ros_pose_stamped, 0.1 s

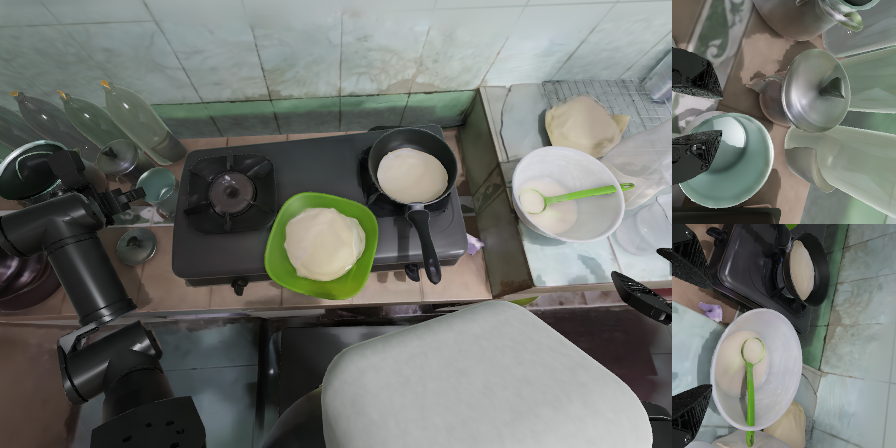R 266 -444 385, 74 30 -60, 38 -92 2, 92. L 525 619 128, 56 14 -81, 31 -95 6, 31. Camera 158 67 911, 33 -1 -95, -2 -100 0
right_pose: {position: {x: 0.2661, y: -0.4438, z: 0.3855}, orientation: {x: -0.876, y: -0.179, z: -0.441, w: 0.079}}
right_gripper: {position: 0.0924}
left_pose: {position: {x: 0.5250, y: 0.6187, z: 0.1280}, orientation: {x: -0.939, y: -0.160, z: -0.304, w: 0.022}}
left_gripper: {position: 0.0308}

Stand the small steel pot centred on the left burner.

left_pose: {position: {x: 0.5392, y: 0.6216, z: 0.1087}, orientation: {x: -0.943, y: -0.136, z: -0.302, w: 0.020}}
left_gripper: {position: 0.0296}
